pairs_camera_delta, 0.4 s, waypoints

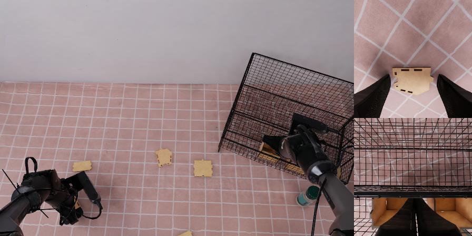R 308 87 911, 13 14 98, 93 34 -17, 2. L -308 253 913, -1 48 88, 57 73 -38, 71. Camera 939, 1 -47 -88

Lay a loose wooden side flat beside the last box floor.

R: position x=+0 y=+4 z=+1 rotation rx=-0.9 ry=-0.1 rz=-0.2 grip=-2 | L: position x=+1 y=+1 z=+2 rotation rx=+0.3 ry=+0.0 rz=-0.4 grip=-3
